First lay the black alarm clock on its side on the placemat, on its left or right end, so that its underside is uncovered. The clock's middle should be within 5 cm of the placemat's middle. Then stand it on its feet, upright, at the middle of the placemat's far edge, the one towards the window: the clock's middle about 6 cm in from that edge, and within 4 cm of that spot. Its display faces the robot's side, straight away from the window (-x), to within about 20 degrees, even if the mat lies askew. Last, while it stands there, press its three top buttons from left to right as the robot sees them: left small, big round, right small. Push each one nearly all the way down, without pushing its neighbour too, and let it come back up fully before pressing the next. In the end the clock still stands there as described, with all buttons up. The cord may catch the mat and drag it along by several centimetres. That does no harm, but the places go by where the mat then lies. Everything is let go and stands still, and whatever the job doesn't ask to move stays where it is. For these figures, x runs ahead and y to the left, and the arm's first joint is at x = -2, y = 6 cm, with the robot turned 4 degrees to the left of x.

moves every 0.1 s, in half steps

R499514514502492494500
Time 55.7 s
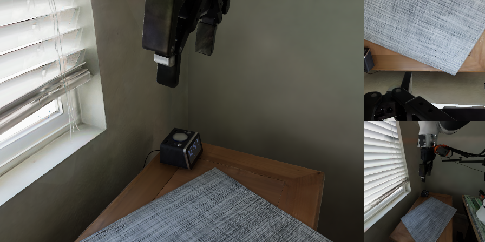C528 R500534337492599514455509411087e611429290

R497528530502484490500
R494546552503472482500
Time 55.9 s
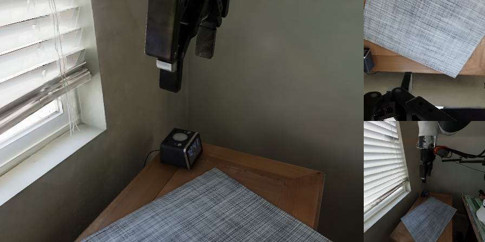C528 R501536338494599514458510410087e609428291

R489556573503464478500
R487546565503472482500
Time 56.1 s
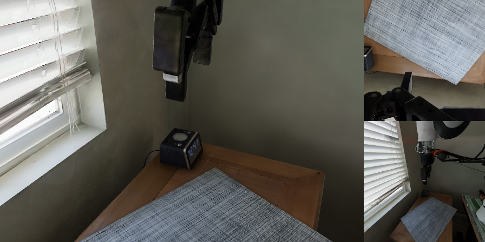C528 R501540342498599515466513407087e605427293

R483548569503470480500
R481552573503466478500
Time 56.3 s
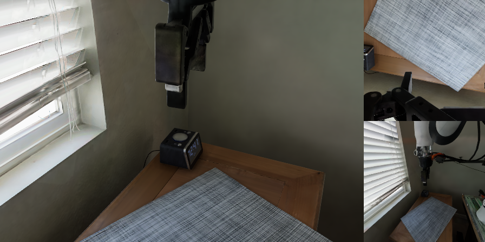C528 R501544346502599515473515405087e599426296

R483540563503470482500
R483546569503468480500
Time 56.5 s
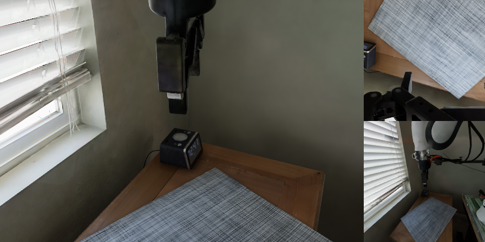C528 R500547350506598516481517403087e593425299

R484552575503464478500
R485542565503470482500
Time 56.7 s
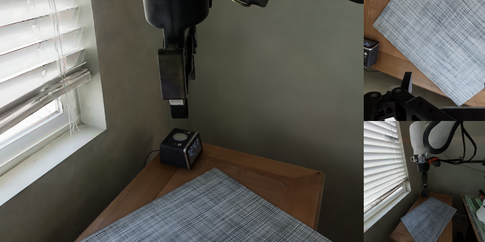C528 R500551354510598518490519402087e588425302

R483548569503468480500
R482552575503466478500
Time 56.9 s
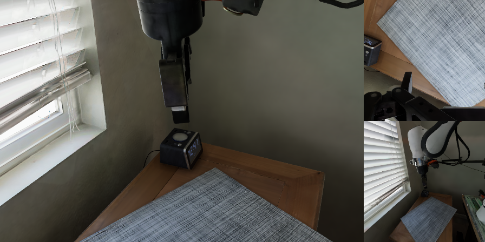C528 R500553357512597519495519402087e583425304

R483542563503470482500
R481548569503468480500
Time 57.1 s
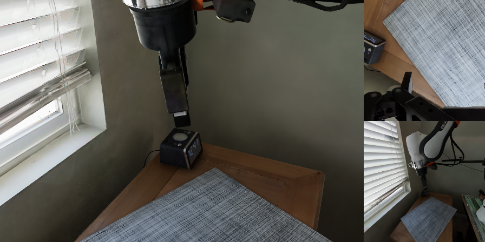C528 R500557361516596521504520402087e578425308

R482554575503464478500
R483542565503470484500
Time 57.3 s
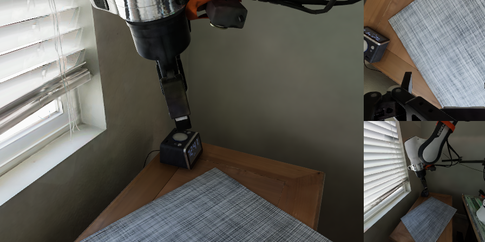C528 R499561366520595524515521403087e572427311

R483548571503470482500
R484554577503466480500
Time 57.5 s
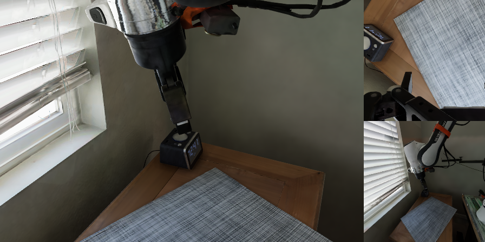C528 R499565370523594526523521405087e567428314

R485542565503470482500
R483550569503468482500
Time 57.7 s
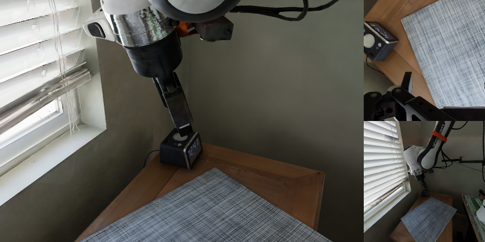C528 R498567373525593528529520406087e564430317

R484554575503464480500
R485544565503470484500
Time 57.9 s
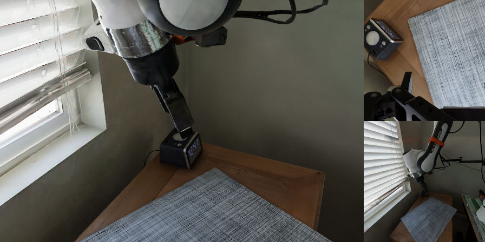C528 R498572378528591532539519410087e559432320

R483550571503470482500
R482554575503466478500
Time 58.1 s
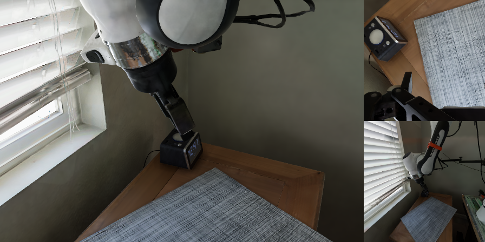C528 R498575382530589534546518413087e555435323

R483544565501470482500
R483550569501468480500
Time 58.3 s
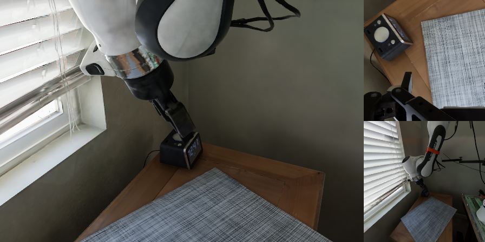C528 R497578386531588536552516416087e552437325

R484554575503466478500
R485542565503470482500
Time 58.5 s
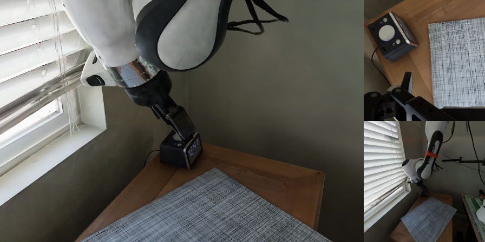C528 R497583391533585540560513421087e547440328

R485548571503468480500
R486552575503464478500
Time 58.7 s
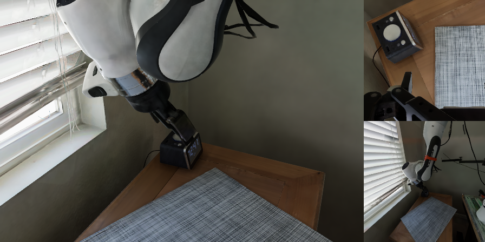C528 R496586395534583543567511426087e544443330

R485542565503470482500
R485550569503470480500
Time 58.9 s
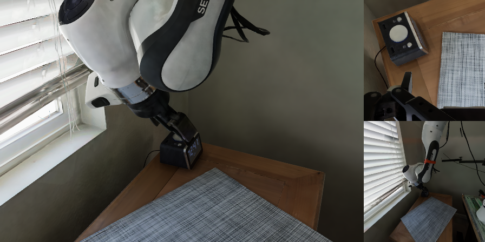C528 R496589399535581546572508431087e541447332

R481554573503466480500
R483544563503470482500
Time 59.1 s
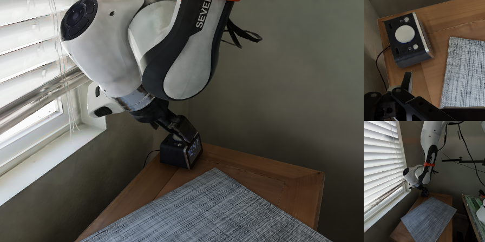C528 R496593403536579550577504437087e538450334

R483548565503468482500
R481548565503468482500
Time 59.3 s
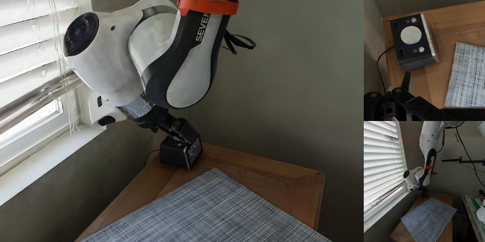C528 R496596406536578552581502441087e536453336

R481544561503470482500
R481540557503474484500
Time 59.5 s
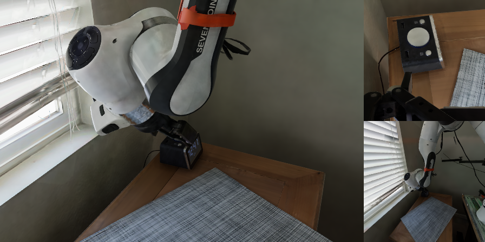C528 R495600411536575555585498448087e533457338

R480534549503476486500
R482528543504478490500
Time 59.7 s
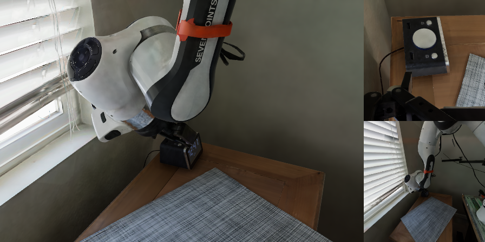C528 R495602414536573558588495452087e531460339

R484522537502480492500
R485516531502484492500
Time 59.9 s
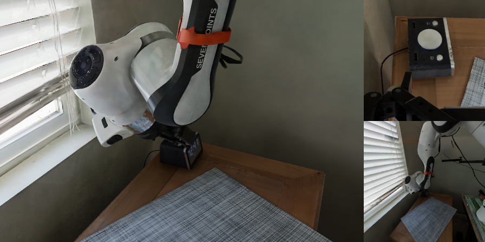C528 R494604415535572559589493455087e530462340

R487512529502486494500
R487510527502488494500
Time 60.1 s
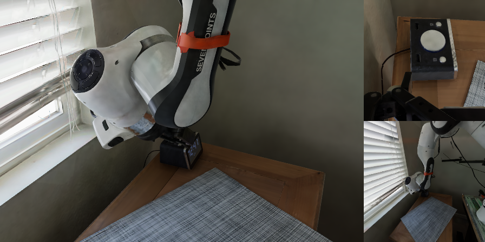C528 R494605417535572560590492457087e530463340

R487510527502488494500
R487512527502488494500
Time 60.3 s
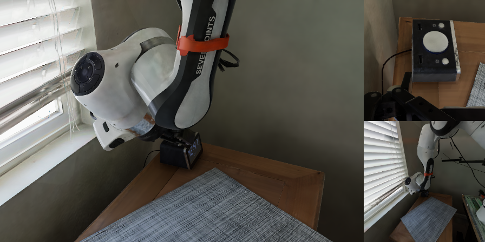C528 R494606418535571561591491459087e529464340

R489510523502488496500
R491506516500490496500
